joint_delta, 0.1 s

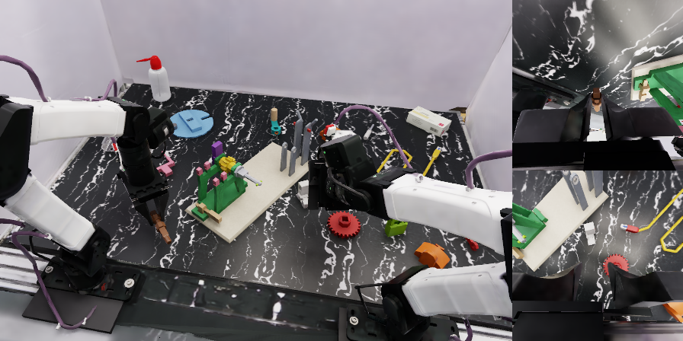R joints 42 59 28 -11 17 21, 236 -144 93, 73 26 -64, 28 -96 -7, 55. L joints -18 74 43 -61 0 -60, 147 220 60, -1 0 -100, 66 -75 -1, 20. Camera -351 -97 716, 71 13 -69, 18 -98 0

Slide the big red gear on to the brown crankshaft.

R486457465424541532501 L500500500500500500480
